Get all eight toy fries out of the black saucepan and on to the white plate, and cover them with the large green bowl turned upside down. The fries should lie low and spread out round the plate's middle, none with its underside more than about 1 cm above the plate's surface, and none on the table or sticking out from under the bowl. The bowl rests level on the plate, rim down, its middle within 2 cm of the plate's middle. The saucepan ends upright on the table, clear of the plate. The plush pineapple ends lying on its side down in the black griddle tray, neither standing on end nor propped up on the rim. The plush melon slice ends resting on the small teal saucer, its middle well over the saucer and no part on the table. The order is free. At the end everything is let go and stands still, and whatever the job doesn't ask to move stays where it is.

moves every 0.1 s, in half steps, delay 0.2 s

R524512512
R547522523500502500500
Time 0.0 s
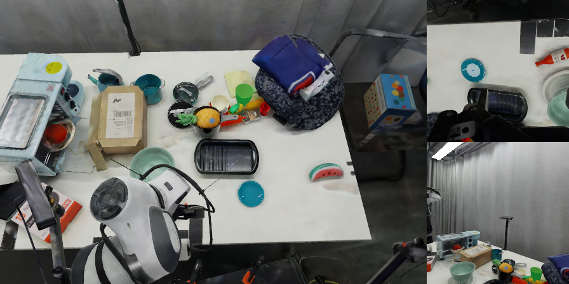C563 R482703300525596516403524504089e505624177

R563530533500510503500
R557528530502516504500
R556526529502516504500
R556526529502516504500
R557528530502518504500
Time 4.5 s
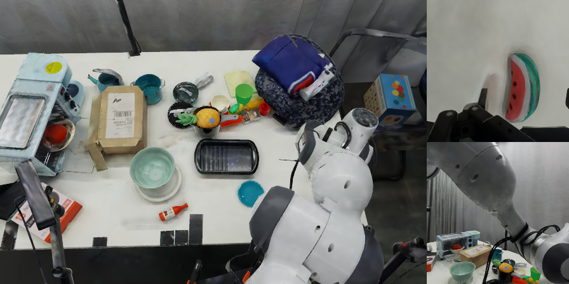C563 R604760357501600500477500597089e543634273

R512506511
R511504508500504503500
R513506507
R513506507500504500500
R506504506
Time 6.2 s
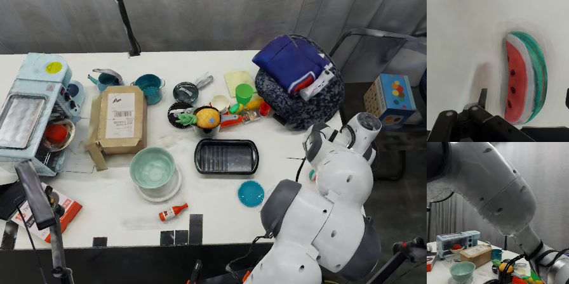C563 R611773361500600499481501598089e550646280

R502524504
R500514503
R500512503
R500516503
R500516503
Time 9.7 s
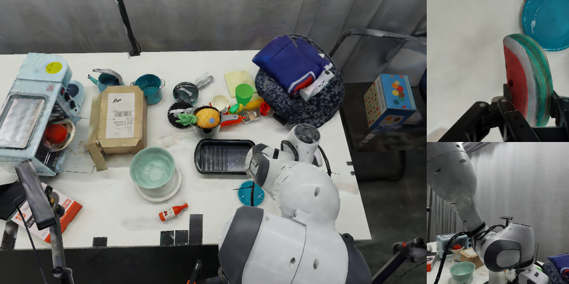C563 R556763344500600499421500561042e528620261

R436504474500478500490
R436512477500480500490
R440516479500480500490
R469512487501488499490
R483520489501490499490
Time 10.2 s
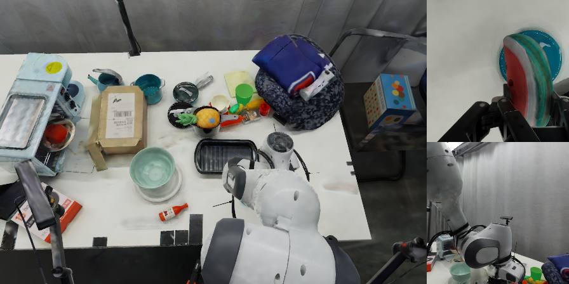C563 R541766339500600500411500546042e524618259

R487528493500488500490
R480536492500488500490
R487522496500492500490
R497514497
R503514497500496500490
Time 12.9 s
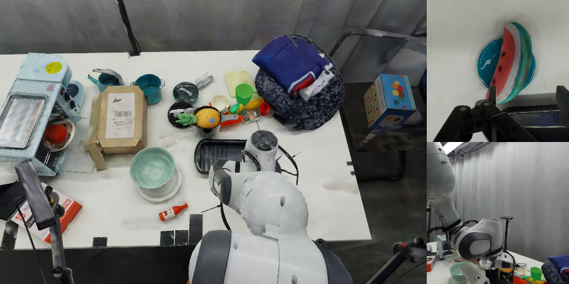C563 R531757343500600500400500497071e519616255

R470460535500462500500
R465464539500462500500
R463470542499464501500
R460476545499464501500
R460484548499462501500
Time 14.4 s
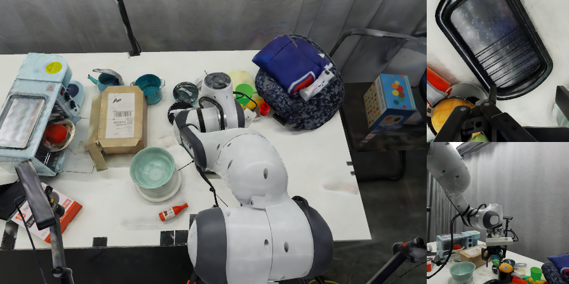C563 R500744378500600500455500411071e519626272

R460500550500464500500
R462500552500464500500
R460502550500462500500
R456500552499462499500
R460500553500464500500
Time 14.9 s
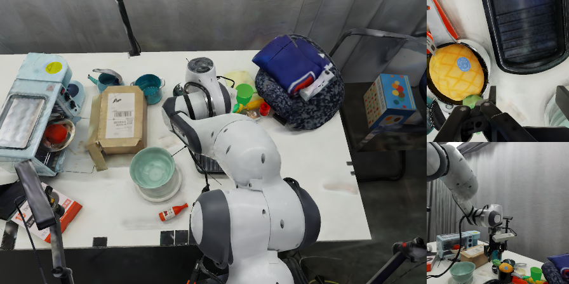C563 R489744389500600500486500401071e519633281

R466500547500468500500
R470500540500472500500
R477498530499478499500
R488498519499488499500
R490500516500490500500
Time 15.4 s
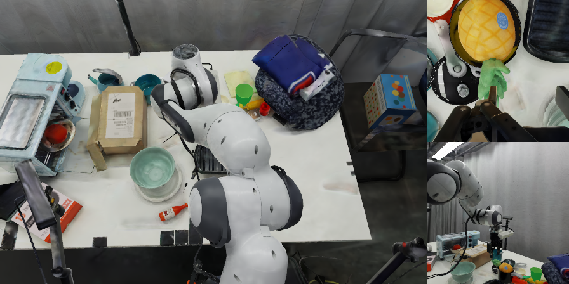C563 R480744400500600500515500401071e516643290

R492502517500488500500
R486500517500488500500
R489500514500490500500
R492498514500492500500
R493500513500492500500
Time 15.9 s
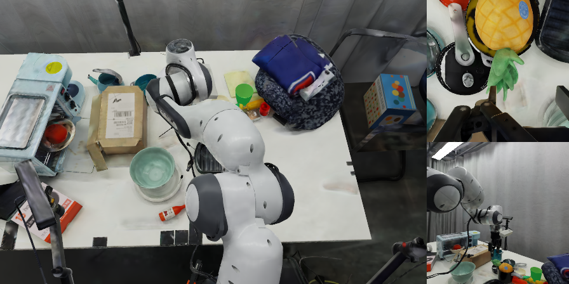C563 R477744403500600500524500403071e514647293

R490502513500492500500
R492502511500494500500
R499500507
R502500504
hold
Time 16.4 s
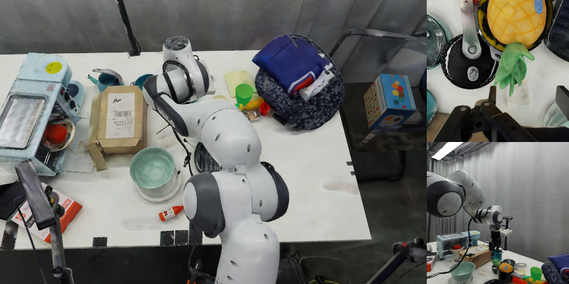C563 R475745406500600500529500404071e513651295

hold
R510522513500508500500
R519540524500516500500
R515538522500512500500
R503530511
R497522503
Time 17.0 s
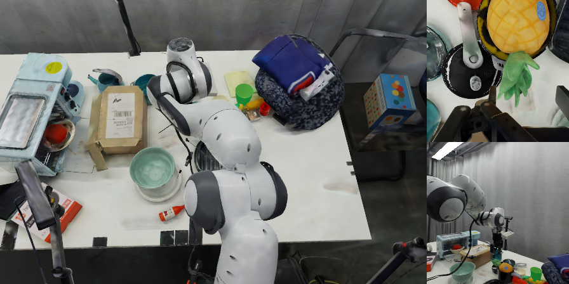C563 R478751409500600499522499402071e513654297

R501530501
R502524504
R500514503
R500510503
R501516501
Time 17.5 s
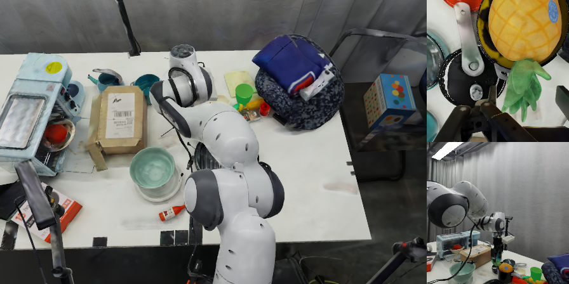C563 R478756409500600499522499402071e513658299

R501518501
R501516501
R501514501
R500512503
R500506503501500499460
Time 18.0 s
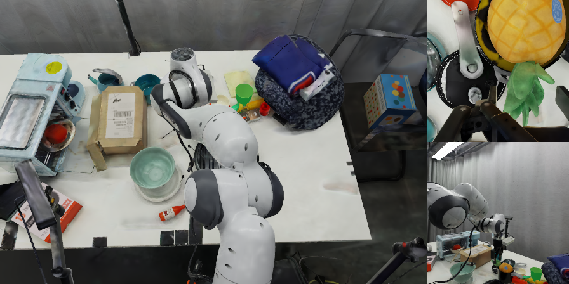C563 R478760409500600499522499402071e513659300

R500502503501500499460
R500500503501500499460
R501500501500502500460
R501500501500502500460
R501500501500500500461
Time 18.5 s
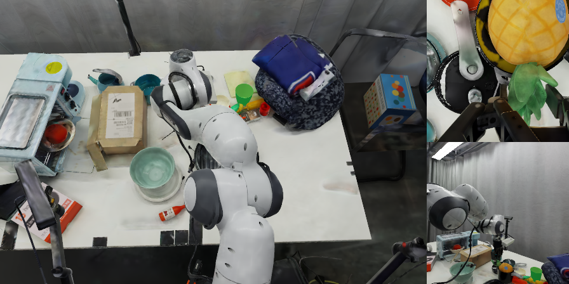C563 R478761409500600500522500402035e512659300

R500502500500500500470
R500502500500500500478
R500502500500500500482
R500500500500500500482
R500456500500500500482
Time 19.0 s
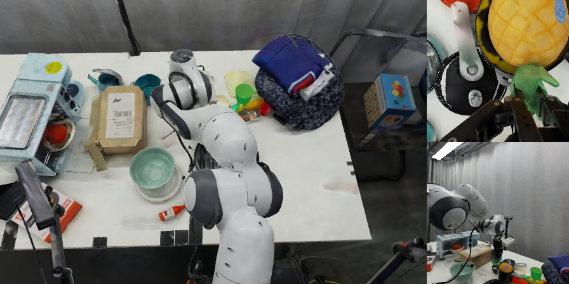C563 R478760409500600500522500402018e513657298

R500412500
R511406483500504500490
R520438464499506501490
R534496453499508501490
R537512450501508501490
R536516445501508499490
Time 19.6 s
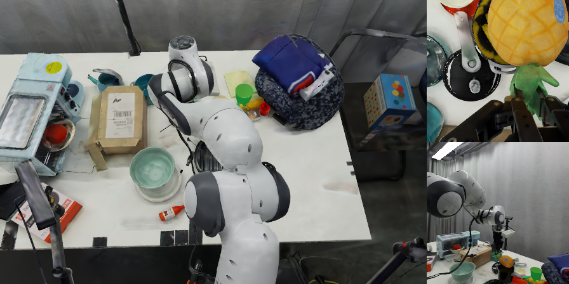C563 R482746404500600499517499402018e515648293

R534516444500508500490
R533518446500506500490
R534518450501506501490
R534520447501508501490
R533518448501508501490
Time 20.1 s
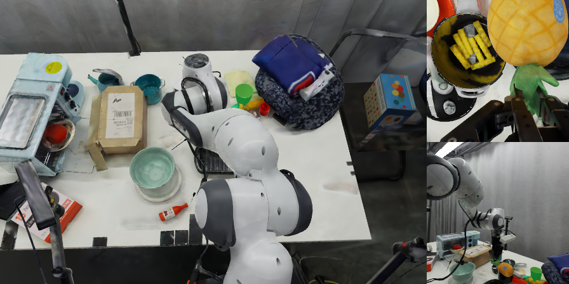C563 R491751391500600499511499401018e520638286

R533520448501506499490
R531520447501506499490
R531524450500508500490
R533526454501508501490
R518518473
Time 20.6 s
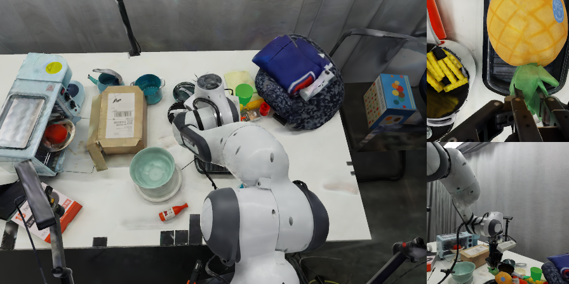C563 R500757378500600499503499400017e523632279

R505522486501504499490
R500528494
R504538496500504500490
R506528497
R503516497
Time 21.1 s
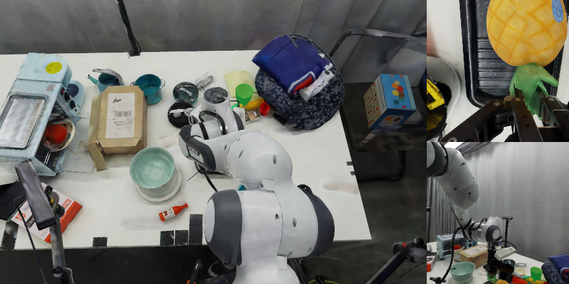C563 R503764374500600500499500400017e524631278

R499512499
R499516499
R500518500501502499490
R501514501
R500512500
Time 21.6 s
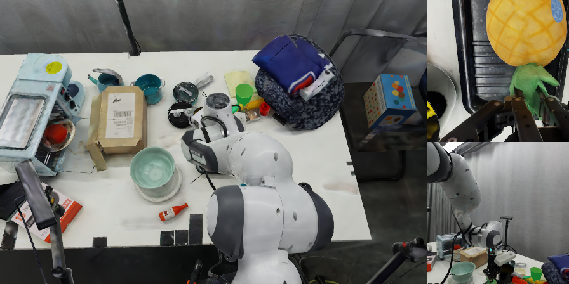C563 R503769374500600500497500400017e525634281

R500510500
R500506500500500500538
R499502501500500500538
R499500501500500500537
R500500500499500499529
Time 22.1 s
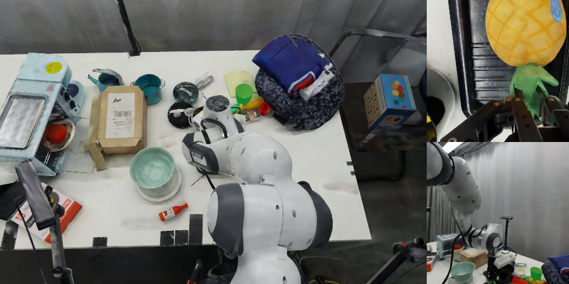C563 R503770374500600500497500400031e525635282

R499502499499500499520
R499502499500500500511
hold
hold
hold
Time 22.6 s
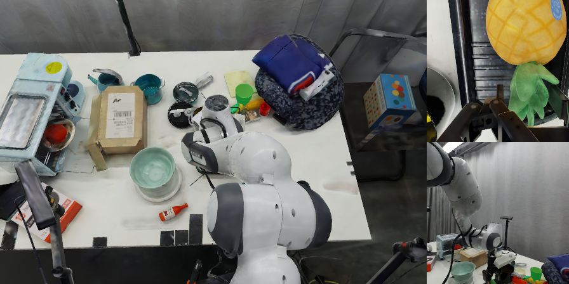C563 R503771374500600500497500400055e525634281

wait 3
R499460499500496506500
R496420499503490511500
R480420478503482523500
R458454457502478530500
R444486452504476534495
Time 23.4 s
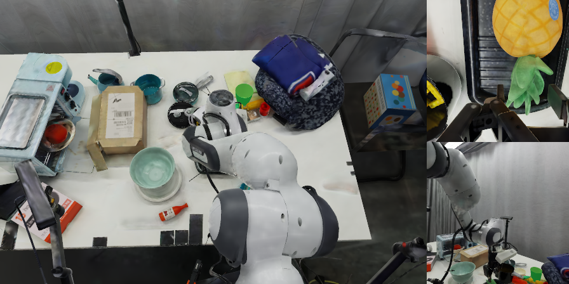C563 R500758372489599501507502400055e528630275

R448482459508476532495
R447476454505478532492
R445480453505478532500
R447482454505476532493
R445484456506476534500
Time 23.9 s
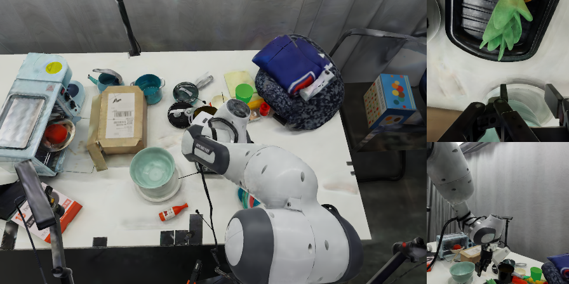C563 R487754361464593500525510404045e535626267

R444482455506478534500
R445482456505478532500
R470488474502486518500
R473490479503488517500
R467488477505486518500
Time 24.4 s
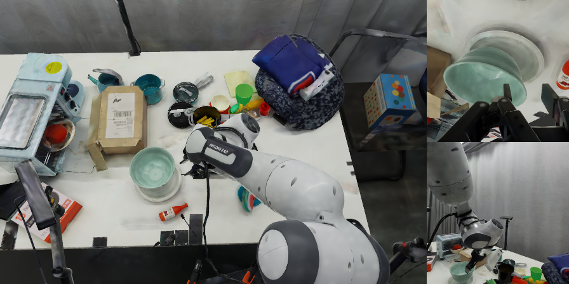C563 R475750351441581495538522410041e546629263

R463488470502486521500
R486494486502494513500
R486494489502494510500
R481494488502492510500
R480494483500492511500
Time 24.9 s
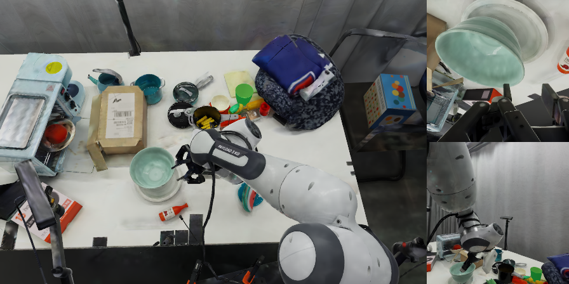C563 R469748346433573491544530415041e552633263

R487494490502496510500
R490494490502496507500
R487496490502496507500
R487496490502494507500
R489496492500494508500
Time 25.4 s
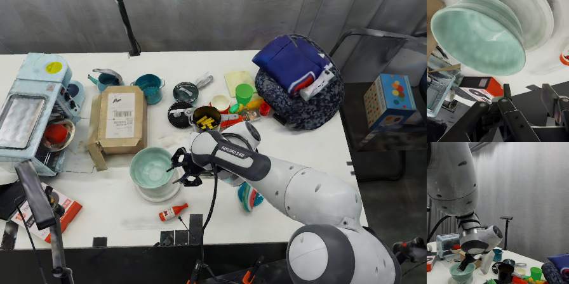C563 R465747342428569488546534418041e555635263

R494496494
hold
hold
hold
hold
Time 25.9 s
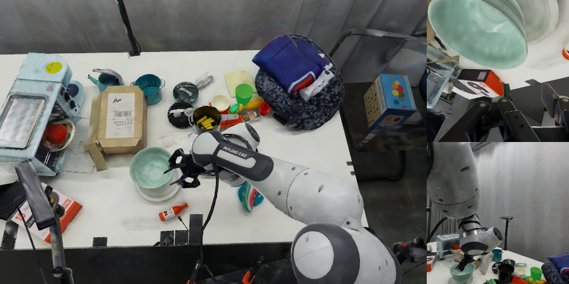C563 R463747341426566486547536419041e557639265

hold
R493524502
R484548502
R476566505
R476560508
R490534507
R486524503
R483524500
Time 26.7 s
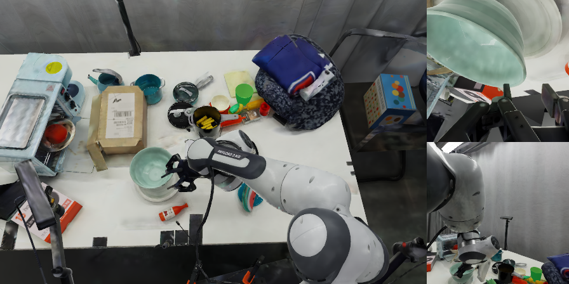C563 R459759342426566486547536419041e557644272

R479530499
R484524502
R490514502
R489512500
R487514499
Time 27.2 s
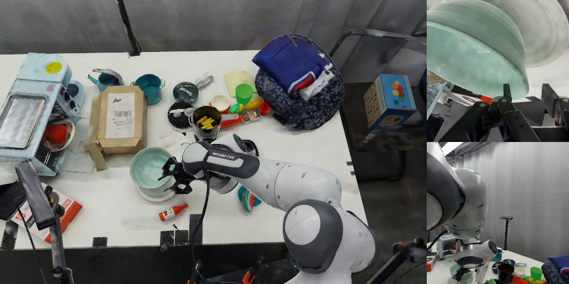C563 R455764341426566486547536419041e556648275

R487514499
R489512500
R489510500
R493508502501502499460
R497504503501502499460
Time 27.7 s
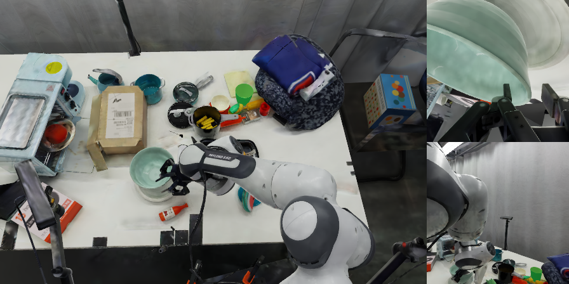C563 R453766341426566486547536419041e556649277

R499502499500500500462
R499502499500500500471
R499502499500500500481
R500502500500500500490
R500502500500500500493
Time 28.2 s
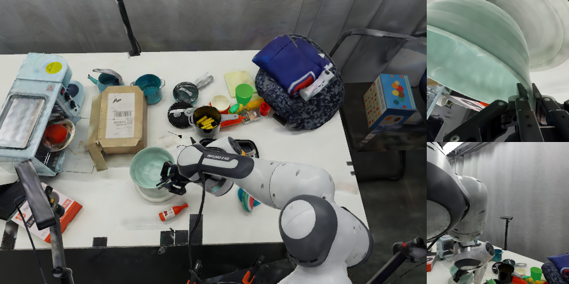C563 R452766341426566486547536419007e555649277

R500502500500500500493
R496468502489504497493
R494434503479506496493
R492416506470508494493
R489424506465510494493
R474448498463510495493
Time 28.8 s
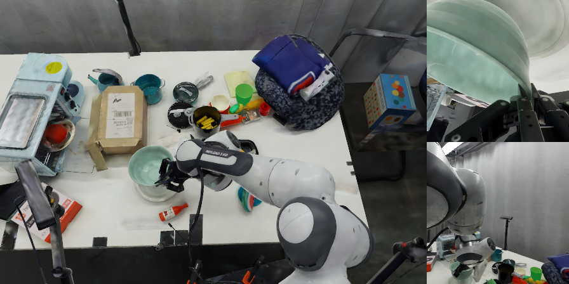C563 R451756342428566481544523413007e552645276

R466458492466510495493
R463464489466510492493
R462466488465510494493
R462470494463510495493
R462474494466510495493
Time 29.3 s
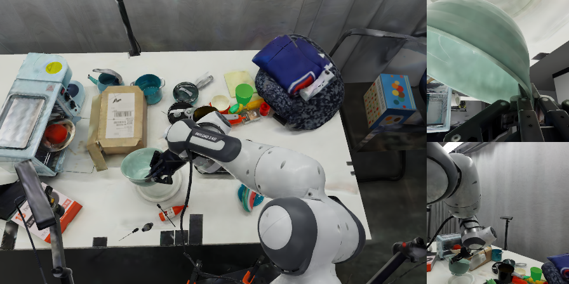C563 R442745339429561465534486407007e543639278

R462476494466510495493
R459476494465510494493
R462480497463510495493
R460480498463510495493
R462482499465510497493
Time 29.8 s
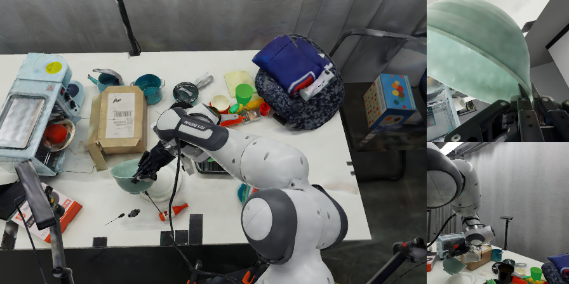C563 R433741337428553454524457413007e538641283

R462484499466510495493
R462486499466510495493
R463486498465510494493
R462486499463512495493
R463488501465512497493
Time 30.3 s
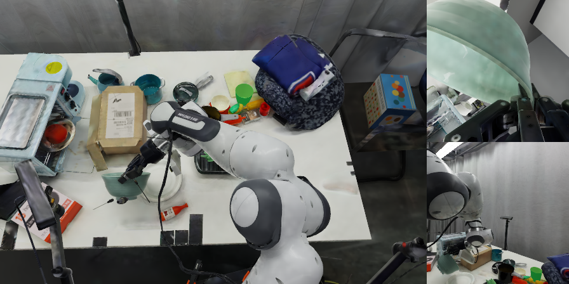C563 R423738335426539446511427433007e533648290

R465492499466510495493
R465494499466510495493
R465492499466510495493
R465496499465512497493
R467498499463510495493
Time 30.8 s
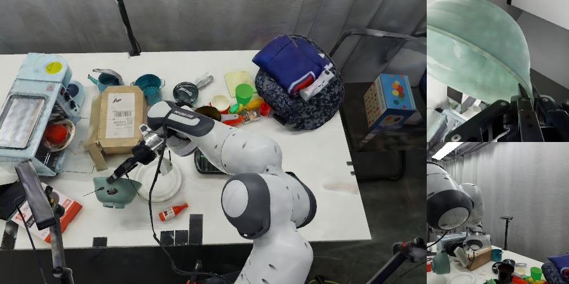C563 R414738334422526443500409459007e529654295

R466498498465510497493
R467500496466510495493
R467502496466512495493
R469506495466512495493
R467508494465512497493
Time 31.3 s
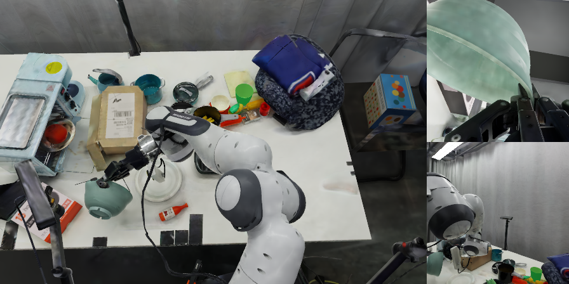C563 R406740333418513444492401489007e527660298

R469512492466512495493
R470514494466512495493
R479520496469510495493
R486524500473510496493
R493522504480508498493
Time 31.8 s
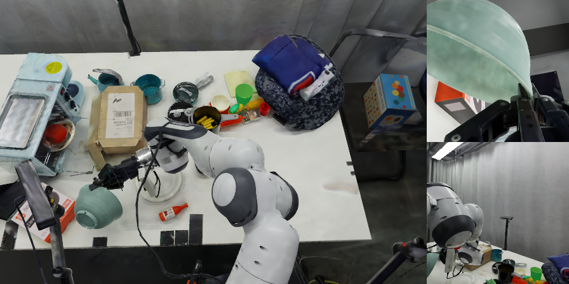C563 R399746330413500451486404524007e525667301

R494508506489504500493
R494504506494502500493
R496504507496502502493
R499508504496502502493
R500508506496502502493
